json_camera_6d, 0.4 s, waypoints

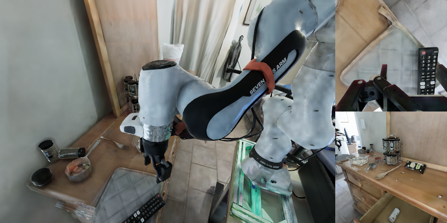R -47 198 446, -9 86 50, 59 45 -67, 72. Camera 817, 6 -84 -55
{"arm": {"position": [-0.047, 0.198, 0.446], "rotation": [0.800, -0.242, 0.549, 0.594, 0.449, -0.667], "gripper": 0.072}}

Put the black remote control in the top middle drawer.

{"arm": {"position": [-0.072, 0.259, 0.374], "rotation": [0.757, -0.325, 0.567, 0.651, 0.448, -0.612], "gripper": 0.072}}
